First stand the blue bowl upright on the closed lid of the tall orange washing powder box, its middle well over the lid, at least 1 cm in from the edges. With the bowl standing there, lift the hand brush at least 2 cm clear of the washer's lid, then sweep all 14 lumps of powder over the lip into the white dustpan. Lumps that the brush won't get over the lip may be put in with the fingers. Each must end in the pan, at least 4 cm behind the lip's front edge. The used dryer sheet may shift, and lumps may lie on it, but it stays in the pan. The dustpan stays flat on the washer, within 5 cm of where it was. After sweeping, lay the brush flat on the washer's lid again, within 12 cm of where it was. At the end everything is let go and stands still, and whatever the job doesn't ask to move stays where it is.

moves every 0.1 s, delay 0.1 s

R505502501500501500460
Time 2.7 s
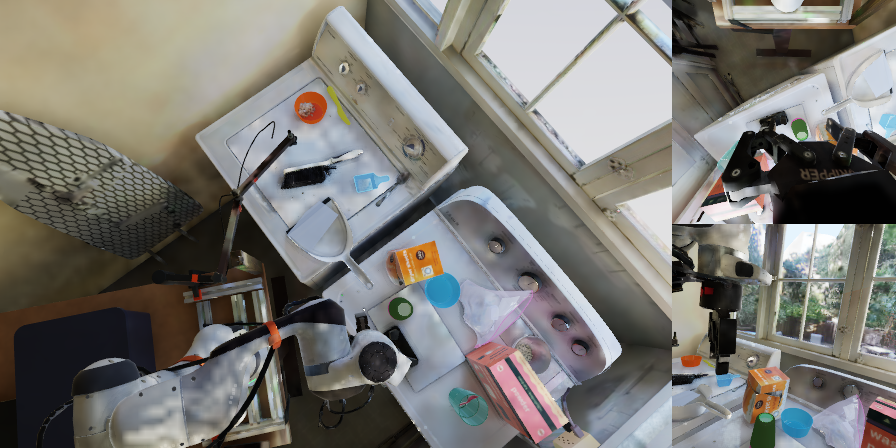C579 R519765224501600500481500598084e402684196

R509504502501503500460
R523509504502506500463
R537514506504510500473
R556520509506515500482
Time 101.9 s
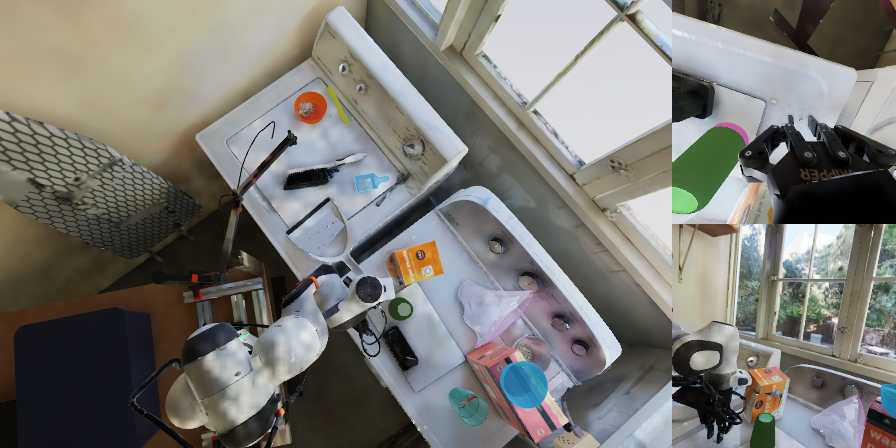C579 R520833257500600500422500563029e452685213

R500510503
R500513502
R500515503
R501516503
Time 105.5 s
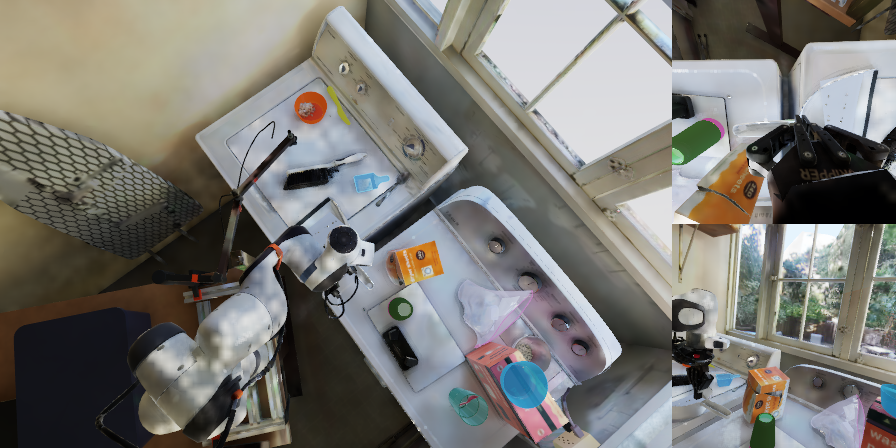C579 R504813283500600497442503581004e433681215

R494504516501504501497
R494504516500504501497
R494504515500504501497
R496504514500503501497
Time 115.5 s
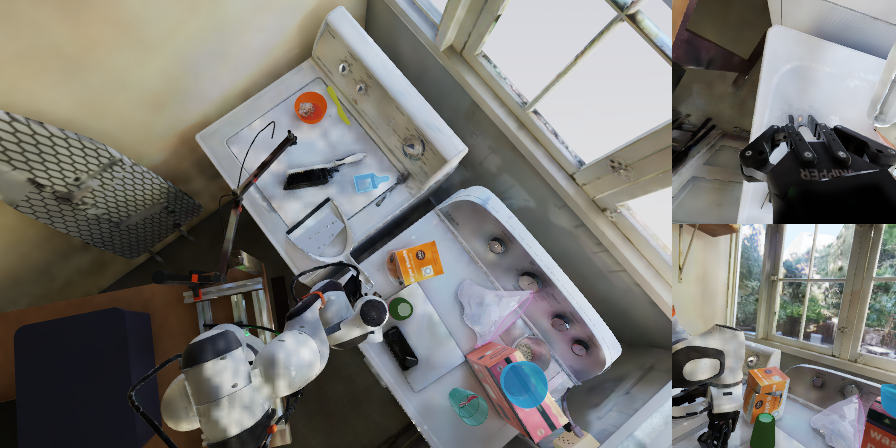C579 R524834243501600500563500577028e451684210

R502508504
R502509503
R502509502
R503509501
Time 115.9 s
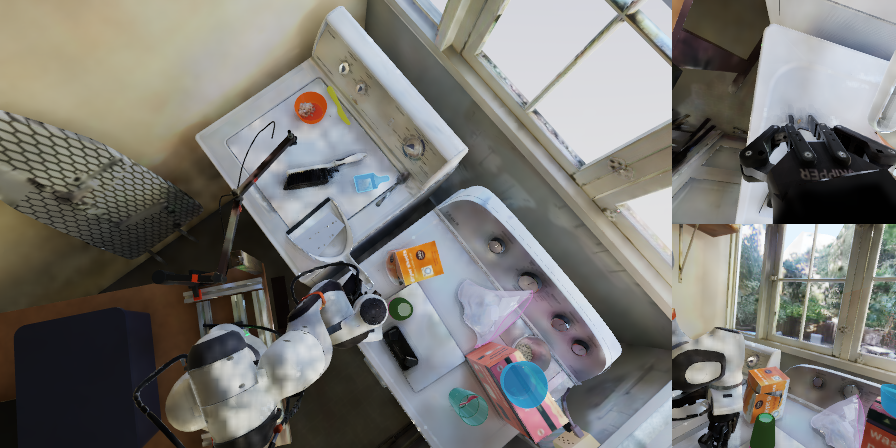C579 R524836244501600500563500578028e453685209

R503509500
R500500500
hold
hold
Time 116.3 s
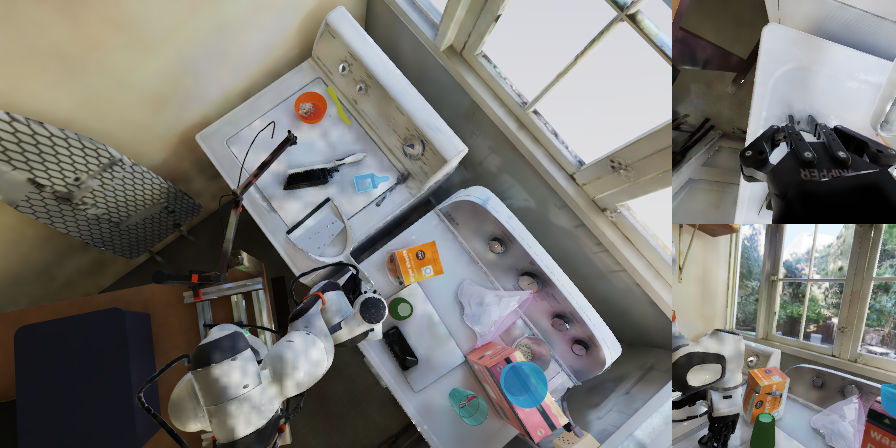C579 R524836245501600500563500578028e454685209

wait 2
R499501500
R499501500500500500472
R499501500500500500472
R500500500
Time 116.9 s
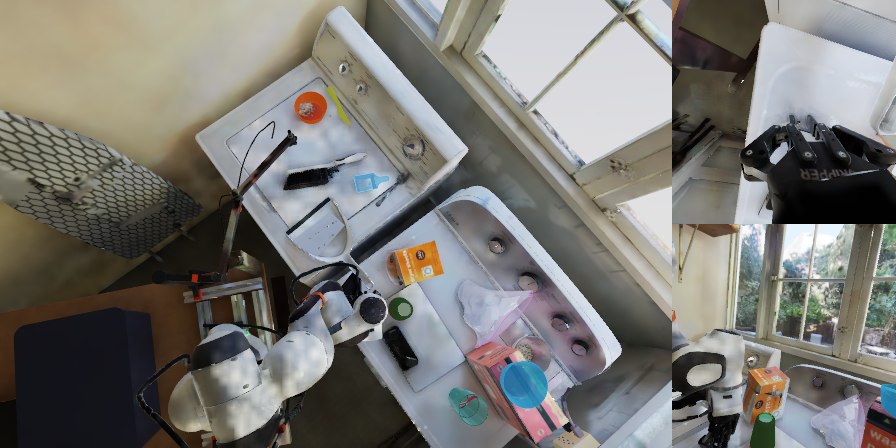C579 R524836245501600500564499577015e454685209

R500500500500500500510
R500500500500500500519
R500500500500500500521
R500500500500500500514
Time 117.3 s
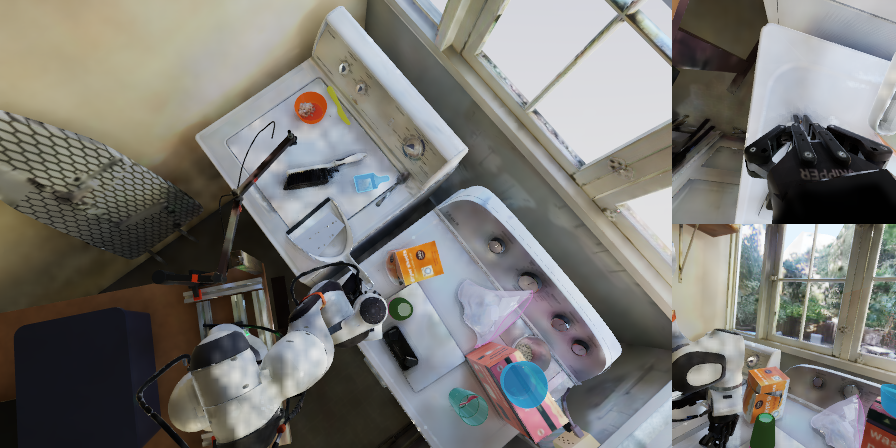C579 R524836245501600500564499577020e454685209

R500500500500500500505
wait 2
R500499500
R500499500500499501500
R500499500500499501475
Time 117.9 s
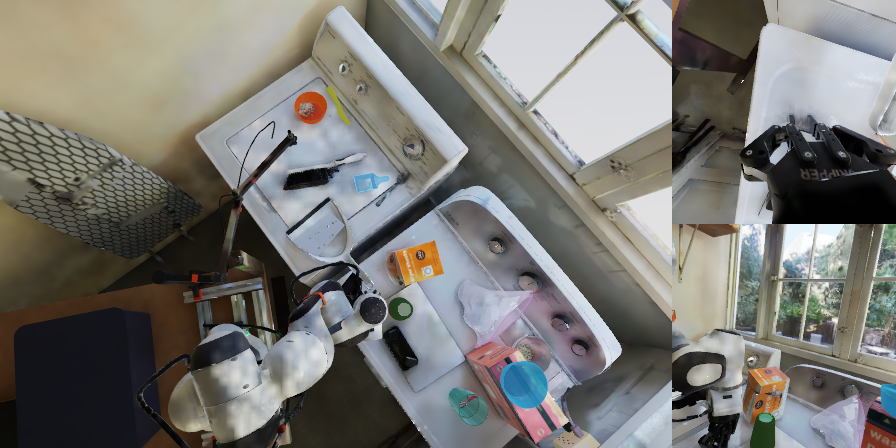C579 R524836245501600500564499577025e454685209

R500499500500499501475
R500499500500499501478
R499496499499498501488
R498496498
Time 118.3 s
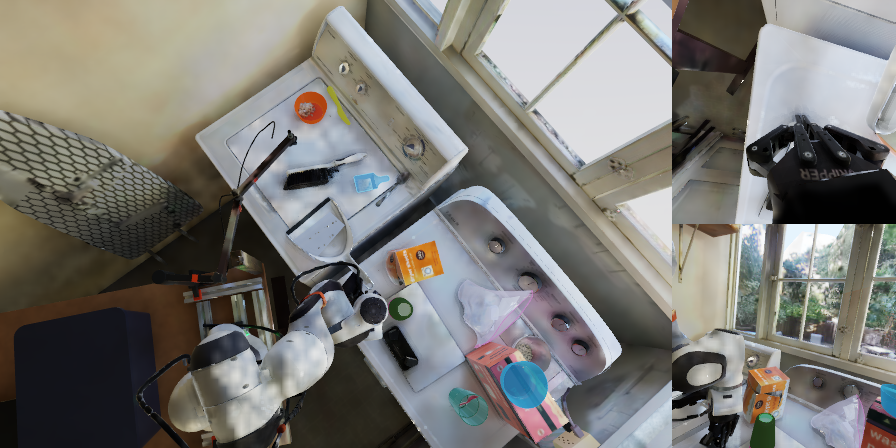C579 R524836245501600500564499577005e454685209

R498496498
R499497498
R499497497
R499497497
R499497497
R499497498
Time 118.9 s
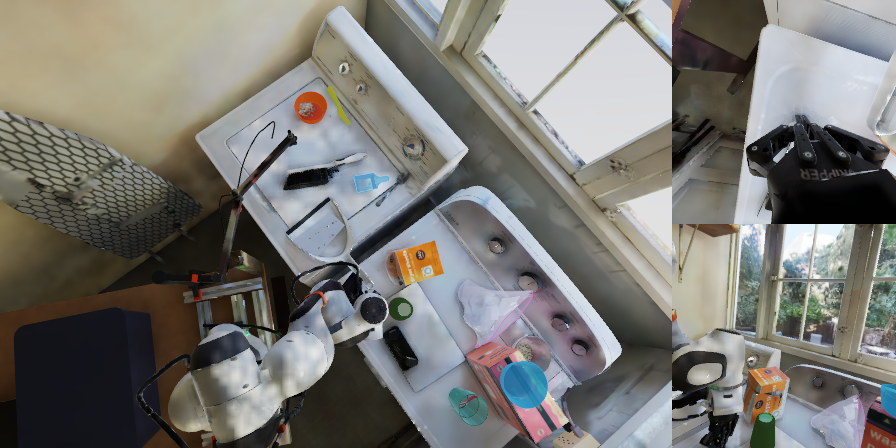C579 R524836245500600500563500578005e454685209

R499489498
R499481499
R500463499
R500447498
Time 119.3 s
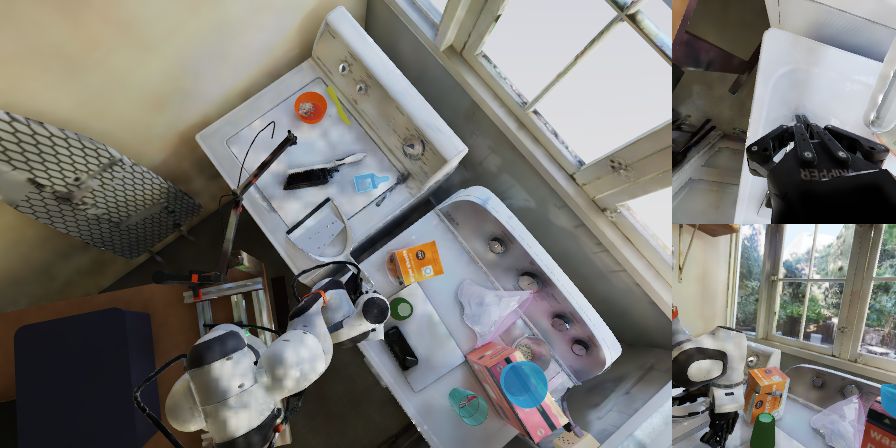C579 R524833245499600500563500578005e451684210

R498437504499498499496
R495432509499496498496
R489448522499493498496
R484466534499490498496
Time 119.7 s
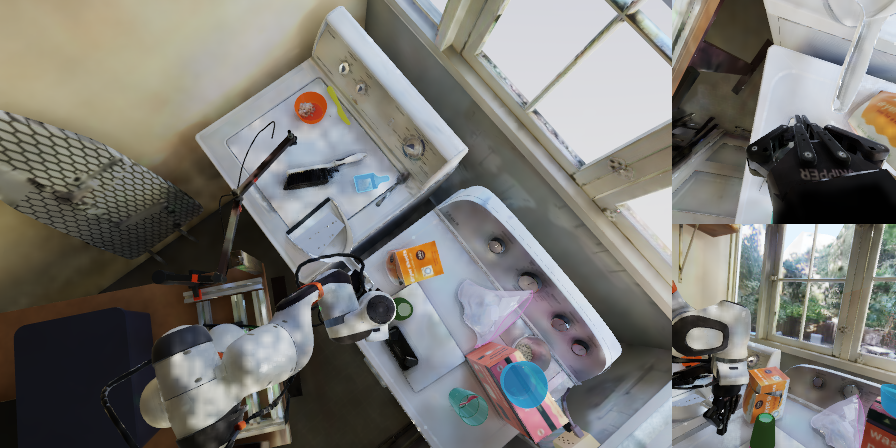C579 R524814248499600500560501580005e436681213

R481482538500489498496
R481494541500488499496
R482499542500488500496
R484500541500488500496
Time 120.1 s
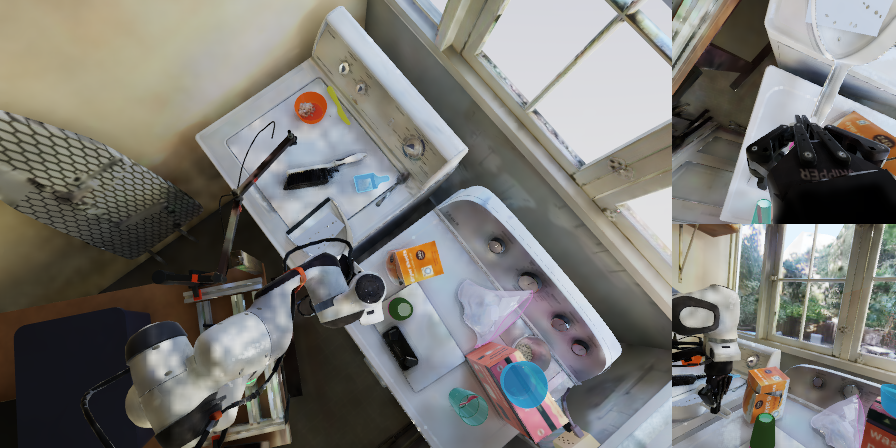C579 R518810258500600499551500586005e428681214

R485500544501487500496
R486501546501487500496
R487502546501487501496
R487504547501487501496
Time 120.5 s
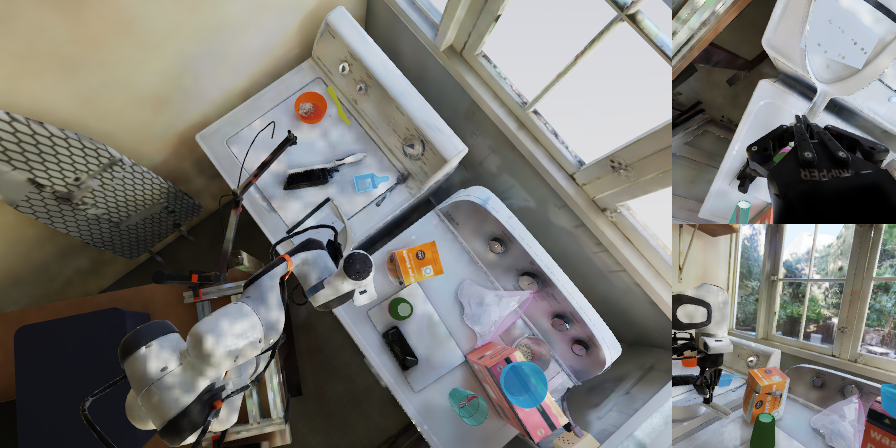C579 R512809271501600499539500592005e427681215

R488504547500487501496
R489505546500487501496
R489505547500487501496
R488505548500488501496
